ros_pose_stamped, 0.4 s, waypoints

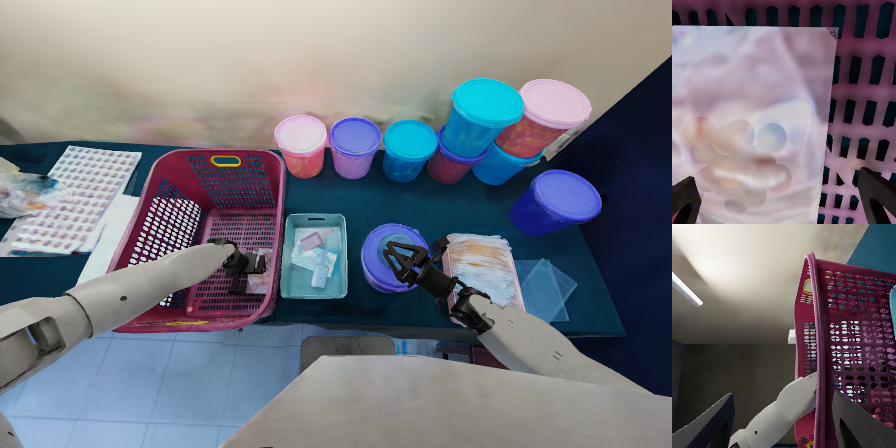R 358 -69 352, 64 77 -1, 0 0 -100, 59. L 401 373 20, -1 -15 -99, 0 99 -15, 90. Base. Head 0 63. Camera 160 59 893, 44 0 -90, 0 -100 0
right_pose: {position: {x: 0.3578, y: -0.0688, z: 0.3521}, orientation: {x: -0.667, y: 0.240, z: -0.240, w: 0.663}}
right_gripper: {position: 0.0592}
left_pose: {position: {x: 0.4006, y: 0.3730, z: 0.0198}, orientation: {x: -0.001, y: -0.997, z: 0.075, w: 0.003}}
left_gripper: {position: 0.0900}
base: {forward: 0.0000, left: 0.0000, turn_left: 0.000}
head: {pan: 0.001, tilt: 1.103}

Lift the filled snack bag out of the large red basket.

right_pose: {position: {x: 0.3579, y: -0.0689, z: 0.3522}, orientation: {x: -0.667, y: 0.240, z: -0.240, w: 0.663}}
right_gripper: {position: 0.0597}
left_pose: {position: {x: 0.4014, y: 0.3654, z: 0.0212}, orientation: {x: 0.001, y: -0.996, z: 0.085, w: 0.001}}
